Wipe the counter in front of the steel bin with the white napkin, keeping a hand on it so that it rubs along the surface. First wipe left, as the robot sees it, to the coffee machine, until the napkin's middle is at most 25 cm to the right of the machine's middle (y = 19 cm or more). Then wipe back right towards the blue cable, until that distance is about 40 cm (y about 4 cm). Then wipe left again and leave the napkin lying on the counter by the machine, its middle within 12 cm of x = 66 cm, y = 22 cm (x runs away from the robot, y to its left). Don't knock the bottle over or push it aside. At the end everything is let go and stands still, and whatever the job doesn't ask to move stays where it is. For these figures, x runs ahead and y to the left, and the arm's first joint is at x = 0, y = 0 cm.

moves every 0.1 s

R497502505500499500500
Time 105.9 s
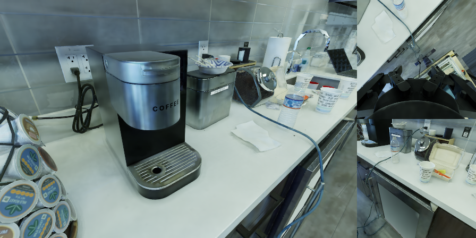C527 R635516341500600499600500491085

R490507520500495500500
R478516541500489500500
R462529565500481500500
R445546586500474500500
R428566600500468500500
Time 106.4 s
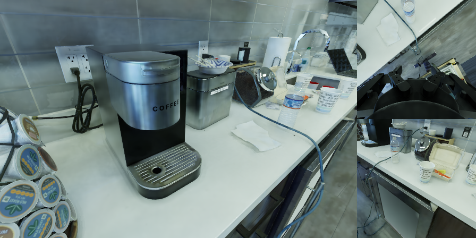C527 R627522355500600499600500504085

R440558581500474500500
R429574582500472500500
R421591579500470500500
R435576561500476500500
R427591559500473500500
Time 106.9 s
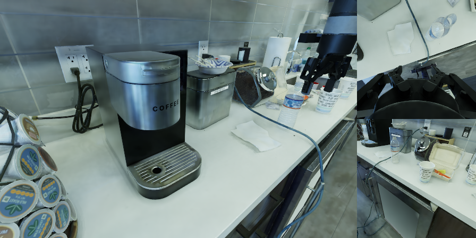C527 R606544380500600499594500533085

R425601551500473500500
R440582538500478500500
R440587532500478500500
R447581524500481500500
R456568517500484500500
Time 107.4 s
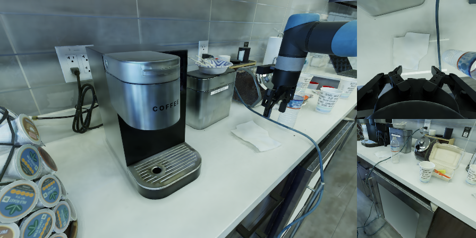C527 R587569392500600499584500554085

R469550511500489500500
R481532505500493500500
R490518502500496500500
R495510500
R498505500
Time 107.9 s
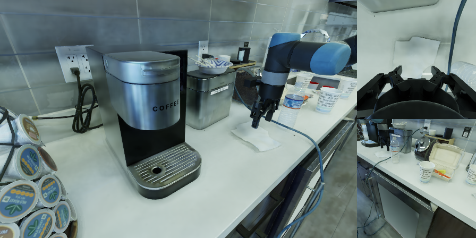C527 R581579394500600500580500560085

R499503499
R499502499
hold
hold
hold
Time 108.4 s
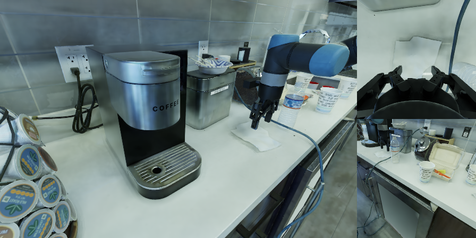C527 R581579394500600500579500561085

hold
hold
R497503502500501500475
R494507504500501500475
R491512505500500500475
R490515505
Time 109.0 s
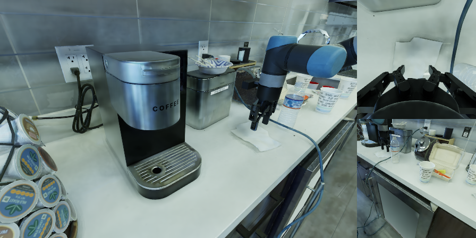C527 R580580394500600499580500560071

R491518505500500500490
R492520504
R494521503
R496522502
R497519502
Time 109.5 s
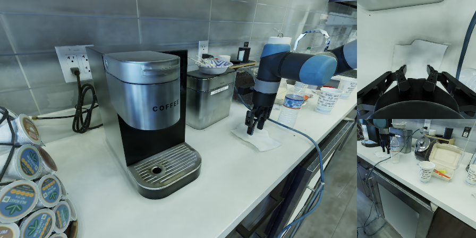C527 R577586395500600500580500561060

R499517501
R500515500
R500513499
R500512498
R500511498
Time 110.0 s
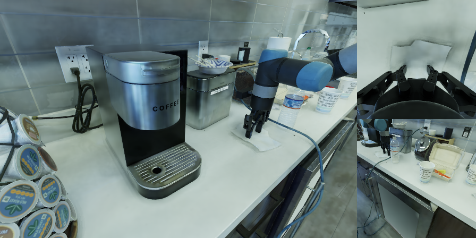C527 R577590396500600500580500561060

R498509496
R496507495
R493506492
R491506489
R487505486
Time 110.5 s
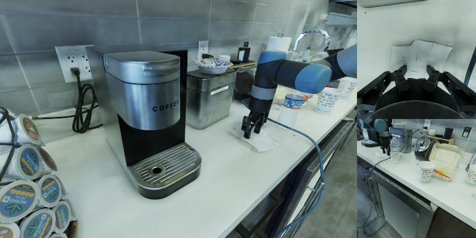C527 R575591395500600500580500561060

R485505485
R483504484
R482503483
R481503483
R481503483
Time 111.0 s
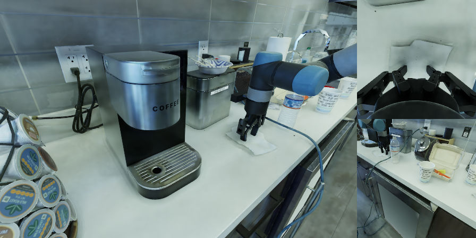C527 R570592391500600500580500561060

R480503483
R482502485
R482502485
R482502485
R482502484
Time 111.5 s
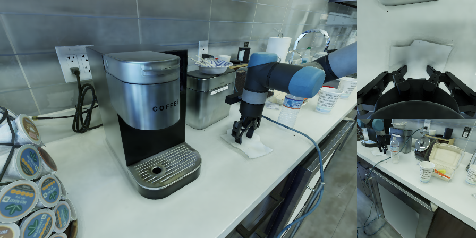C527 R564592386500600500580500561060

R481502484
R481502483
R481502483
R481503483
R482503484
